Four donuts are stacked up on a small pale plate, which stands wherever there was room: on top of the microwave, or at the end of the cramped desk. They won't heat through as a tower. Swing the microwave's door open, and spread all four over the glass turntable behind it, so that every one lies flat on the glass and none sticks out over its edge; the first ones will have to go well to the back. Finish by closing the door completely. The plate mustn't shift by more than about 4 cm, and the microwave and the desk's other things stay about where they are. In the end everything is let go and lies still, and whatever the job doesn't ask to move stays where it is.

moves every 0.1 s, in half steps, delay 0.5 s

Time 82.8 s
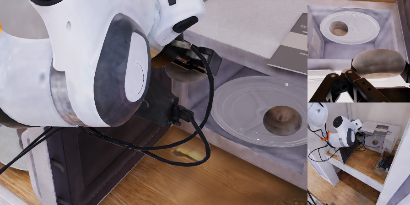C534 R515597414544565562418502556066e434496308

R548572513503506507490
R553582513503506507490
R544568517504504505490
R546574525505502503490
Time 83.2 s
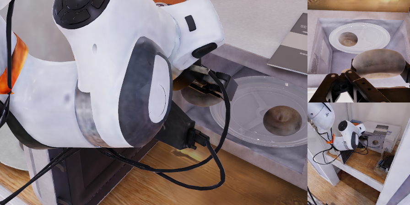C534 R522606411545569557420503559066e438500312

R547578531508502502490
R551588535508502502490
R543574533511500502490
R547576542511500502490e565580539
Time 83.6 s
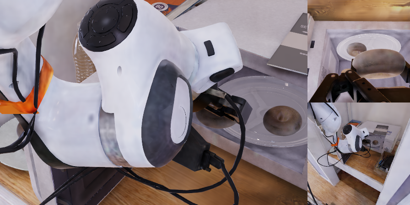C534 R528615408545571554422503562066e443504316

R551578547512500500490
R556578550512500500490
R564568564511500497490
R570558577511498497490
